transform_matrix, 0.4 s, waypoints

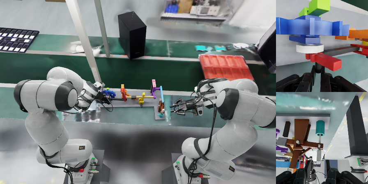R 373 -254 154, -5 87 -50, -100 -7 -2, 34. L 435 236 89, 5 -51 -86, 4 -86 51, 14. Camera -132 6 1185, 53 0 -85, 4 -100 2
right matrix: 0.048 -0.998 -0.049 0.373 -0.497 -0.066 0.865 -0.254 -0.866 -0.017 -0.499 0.154; gripper: 0.034
left matrix: 0.998 0.044 0.052 0.435 0.065 -0.859 -0.508 0.236 0.022 0.510 -0.860 0.089; gripper: 0.014

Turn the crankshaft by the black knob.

left matrix: 0.998 0.056 0.033 0.438 0.065 -0.864 -0.500 0.239 0.000 0.501 -0.865 0.072; gripper: 0.000
